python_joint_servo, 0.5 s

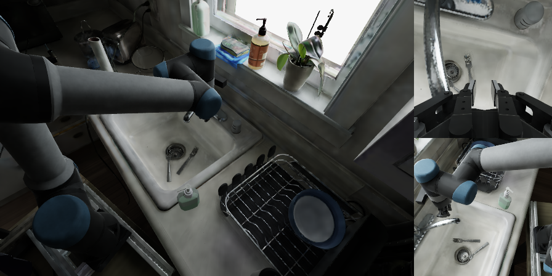R joints -202 -77 107 -120 -90 -15, 547 -73 145, 0 0 -100, -11 -99 0, 23. Camera 83 -382 744, 50 32 -80, 54 -84 0
arm.servo_j([-3.519, -1.350, 1.864, -2.087, -1.572, -0.263])
arm.gripper.move(0.023)

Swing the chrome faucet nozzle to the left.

arm.servo_j([-3.441, -1.389, 1.911, -2.089, -1.572, -0.226])
